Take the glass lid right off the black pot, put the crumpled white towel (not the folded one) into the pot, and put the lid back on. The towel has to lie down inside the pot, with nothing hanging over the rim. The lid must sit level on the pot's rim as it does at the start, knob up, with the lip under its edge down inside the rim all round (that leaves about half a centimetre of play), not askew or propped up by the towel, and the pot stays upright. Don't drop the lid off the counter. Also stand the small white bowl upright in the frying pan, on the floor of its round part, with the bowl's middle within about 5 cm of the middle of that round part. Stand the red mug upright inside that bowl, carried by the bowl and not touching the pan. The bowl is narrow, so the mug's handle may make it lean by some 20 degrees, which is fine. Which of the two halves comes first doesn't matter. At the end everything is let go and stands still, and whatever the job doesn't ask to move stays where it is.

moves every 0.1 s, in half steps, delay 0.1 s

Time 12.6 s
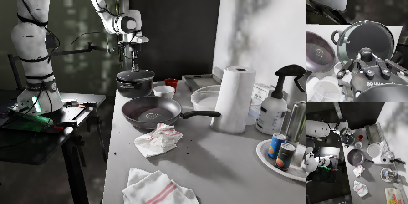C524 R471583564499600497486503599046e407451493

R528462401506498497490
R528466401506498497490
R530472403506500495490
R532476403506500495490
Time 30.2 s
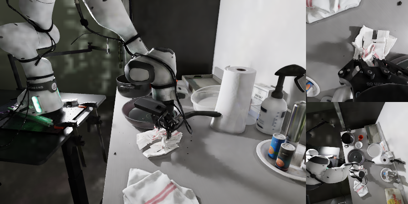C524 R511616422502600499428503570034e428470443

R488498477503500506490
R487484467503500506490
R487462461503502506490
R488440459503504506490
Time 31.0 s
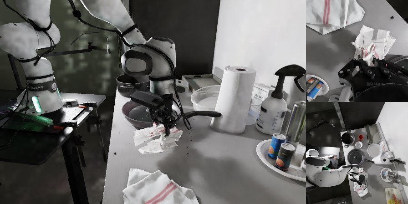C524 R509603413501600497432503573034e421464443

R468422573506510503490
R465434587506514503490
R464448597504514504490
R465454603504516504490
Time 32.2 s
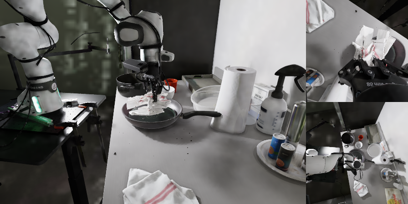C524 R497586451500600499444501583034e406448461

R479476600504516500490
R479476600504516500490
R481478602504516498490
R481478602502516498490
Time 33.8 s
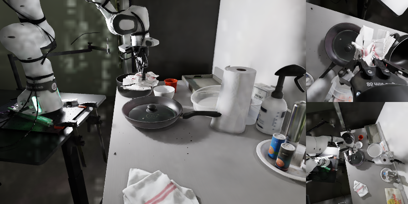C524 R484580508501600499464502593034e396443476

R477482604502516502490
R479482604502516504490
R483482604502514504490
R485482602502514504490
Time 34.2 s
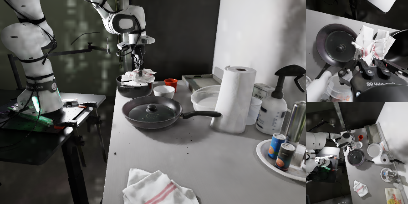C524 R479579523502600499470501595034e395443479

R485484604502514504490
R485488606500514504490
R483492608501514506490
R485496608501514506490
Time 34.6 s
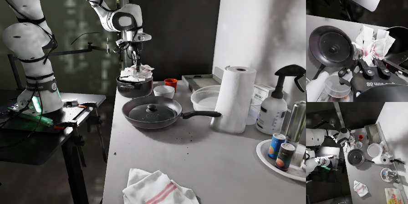C524 R475577536503600500475501597034e395443482

R487498609501514506490
R489500607499514506490
R491502603499512506490
R492504595499510506490
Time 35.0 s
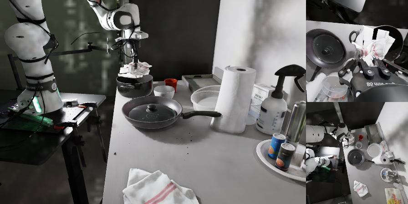C524 R471576550503600500481500598034e397444484

R495504583499510506490
R501504558499508506490
R502504550499506506490
R504504544499504506490
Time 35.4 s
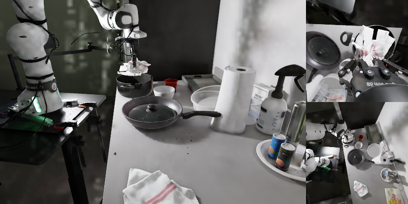C524 R470577559502600500484500599034e400446487

R502504544
R502504542
R499504540
R501504538
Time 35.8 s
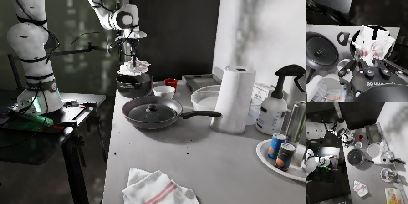C524 R469577562502600501484500599034e401447488

R501504538
R501504538
R501504532
R502504526
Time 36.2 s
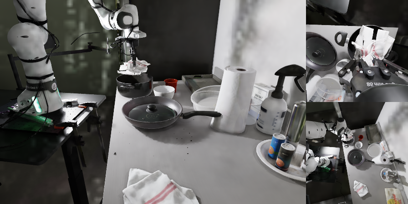C524 R469577565502600501484500599034e402447489

R504502522
R506502518
R506502518
R505502516
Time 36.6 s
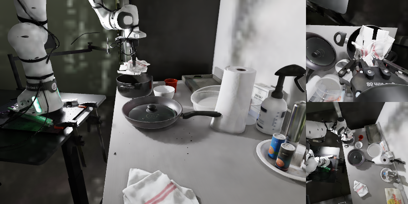C524 R468577566501600500485500599034e403448490

R505502512
R503502506
hold
hold
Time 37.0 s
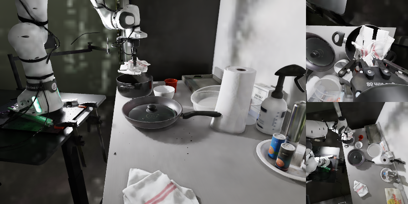C524 R469578568499600500485500599034e405449490

R500498496
R500498496
R500498496
R500498496
hold
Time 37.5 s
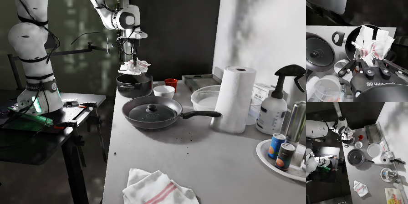C524 R469578568499600500485500599033e405449490

hold
hold
hold
hold
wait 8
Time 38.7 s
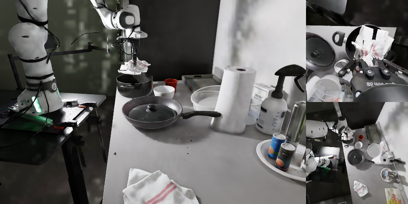C524 R469577568500600499485501599033e405449490

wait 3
R502514502
R502530502
R502552504
R503574508
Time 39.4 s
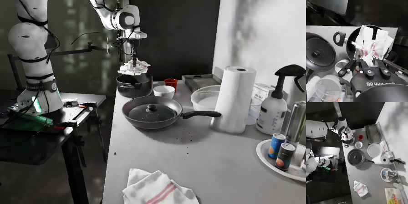C524 R469579566500600498485502599033e406449491

R503592512
R503602516
R504606518
R504604518
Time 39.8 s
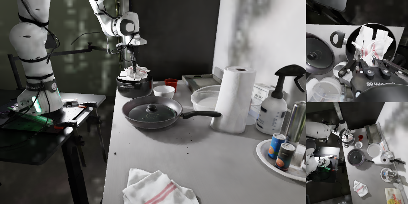C524 R468590565501600498485502599033e410453493

R506576518
R506570520
R508562519
R506554520
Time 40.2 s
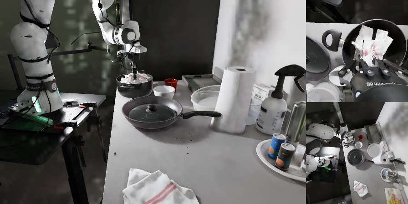C524 R468600565500600498485502599033e415457496

R506554520
R506552518
R506550518
R504542518
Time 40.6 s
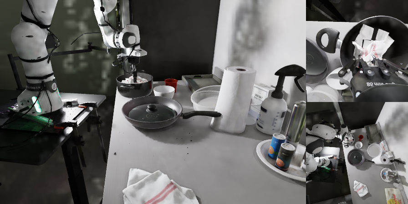C524 R468605565500600498484502599033e418459497

R504540520
R504538518
R504538518
R503540516
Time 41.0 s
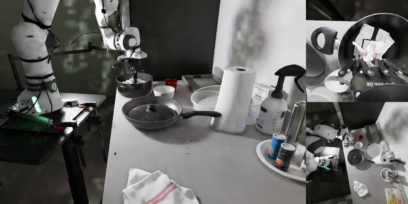C524 R468607566500600498484502599033e419461498

R503540516
R503534516
R503530516
R503526516
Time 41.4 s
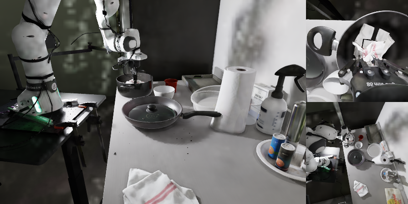C524 R469609566500600498484502599033e420462499

R503526516
R503524516
R503524516
R503522514
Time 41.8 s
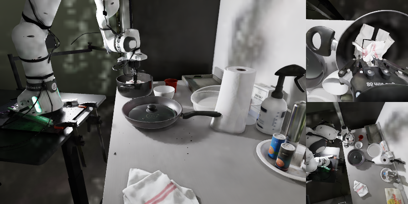C524 R469610566500600499485501599033e421463500

R503518510
R505510506
R504504504
R504502502
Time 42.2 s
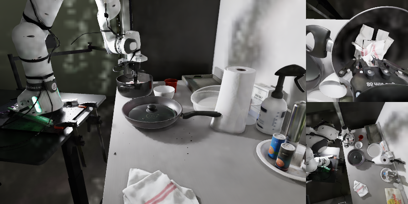C524 R469612568500600499485501599033e422465500

hold
hold
hold
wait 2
R502500498500500500540
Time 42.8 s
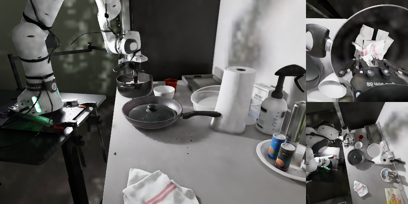C524 R469612568500600500485500599033e422465500

R500500498500500500540
R500500498500500500540
R500498500500500500538
R498494500500498500530
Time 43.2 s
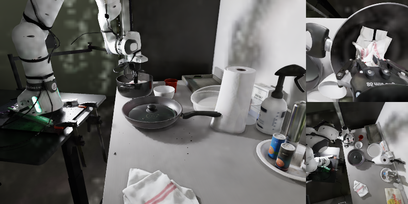C524 R469613568500600500486500599055e423465500

R498492500500498500521
R498492500500498500512
R498494500
R498494500
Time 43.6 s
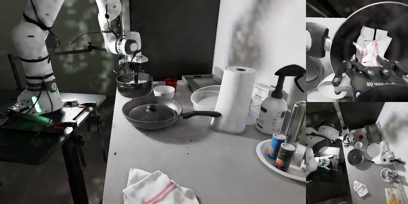C524 R469613568500600500485500599080e423465501

R496494498
R496494498
R498494498
R498494496
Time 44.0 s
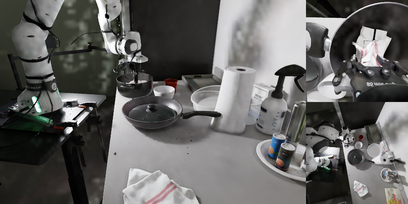C524 R469613568500600500485500599080e423465501

R500494496
R500494496
R497496494
R497498494
R495484492
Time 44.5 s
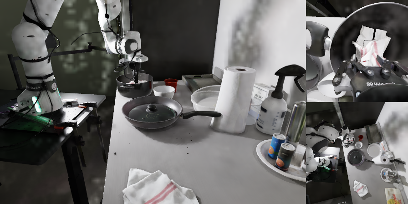C524 R470612568500600500485500599080e422465500

R495468490
R500444482
R502426472
R504416457
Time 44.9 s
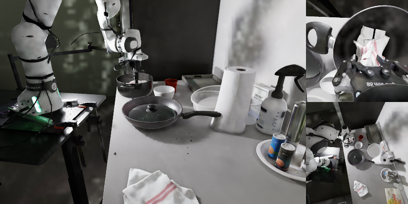C524 R471607567501600500484500599080e420462497

R503414448
R505424437
R506434429
R509450421
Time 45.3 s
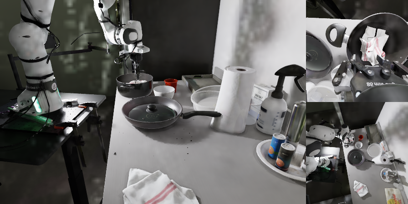C524 R474595559501600500484500599080e414455491

R513464417
R515478414
R515490414
R515498416
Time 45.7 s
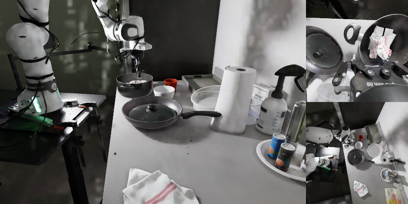C524 R477591545501600499484501599080e410451486

R519502420
R523506420
R527508421
R529510423506504499500
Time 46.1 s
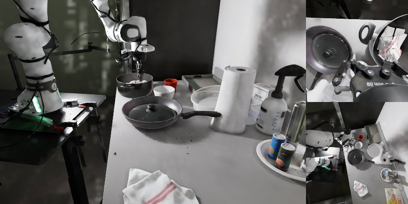C524 R481592532499600497483502599080e410450482

R530510425506504497500
R532512425506504497500
R532512425506502497500
R532512425
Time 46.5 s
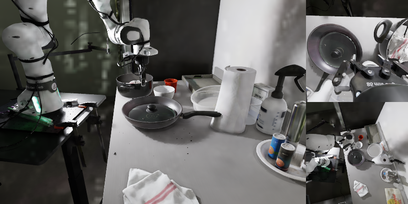C524 R485594518499600498484502599080e410450478

R534514425
R534518425506502497500
R536522427506504497500
R536528429506504497500
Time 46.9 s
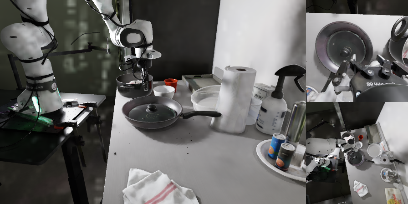C524 R489596505499600498484502599080e411450474

R536534431506502499500
R536544433
R539550436
R537544459506502497500
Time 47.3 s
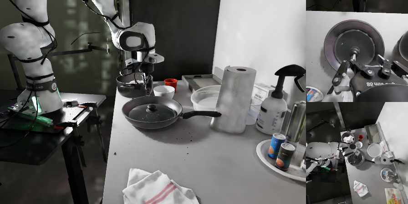C524 R491599492499600498484502599080e413451471

R537546469
R536548475
R534544479
R532546479
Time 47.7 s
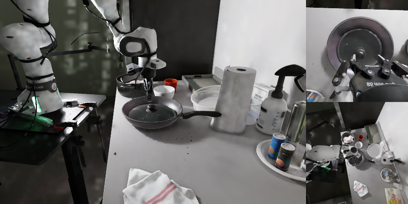C524 R493604487499600499484501599080e417454468

R533544483
R531542485
R529536489
R528534494
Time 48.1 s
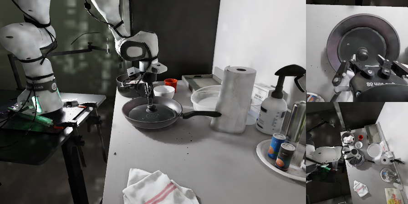C524 R494607484499600500485500599080e420456467

R526534494
R526536494
R526536494
R526534496
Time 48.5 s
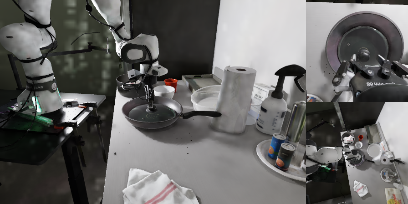C524 R494609484499600500485500599080e421457467

R524528498
R524524498
R524520500
R522518500
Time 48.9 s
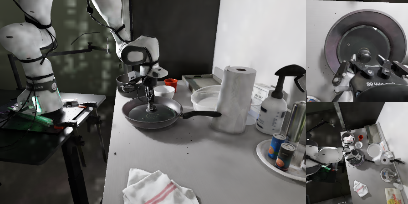C524 R495611483499600500485500599080e423458466

R522518500
R522518500
R518516500
R512512501
